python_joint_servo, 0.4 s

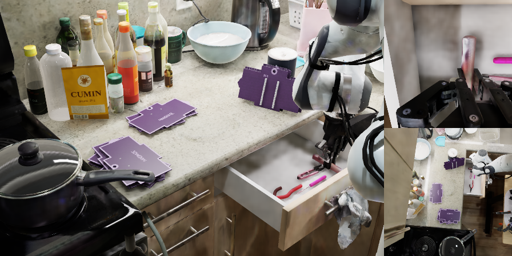R joints -37 47 -4 -109 12 156 -50, 446 -406 -106, 0 0 -100, -1 100 0, 18. Camera -243 638 764, 66 -52 -54, -62 -78 0
arm.servo_j([-0.641, 0.827, -0.078, -1.901, 0.204, 2.727, -0.870])
arm.gripper.move(0.018)

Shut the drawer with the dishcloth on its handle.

arm.servo_j([-0.623, 0.766, -0.097, -1.936, 0.194, 2.700, -0.857])
arm.gripper.move(0.031)
